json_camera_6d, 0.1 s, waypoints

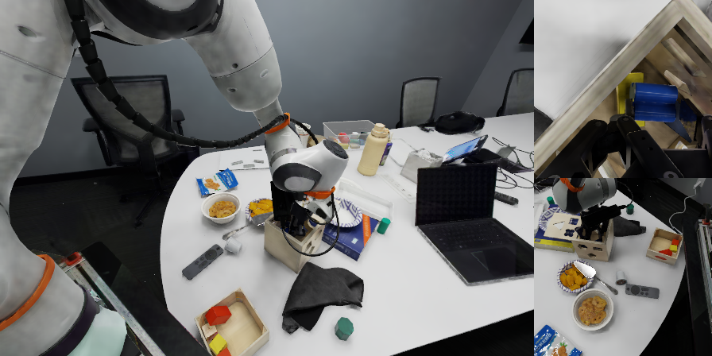R 68 177 718, -27 71 65, -5 -68 73, 48. Camera 644, 2 -81 -59
{"arm": {"position": [0.068, 0.177, 0.718], "rotation": [-0.962, -0.165, -0.215, -0.046, -0.682, 0.730], "gripper": 0.048}}

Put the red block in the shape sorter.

{"arm": {"position": [0.072, 0.157, 0.694], "rotation": [-0.962, -0.170, -0.214, -0.042, -0.683, 0.729], "gripper": 0.048}}
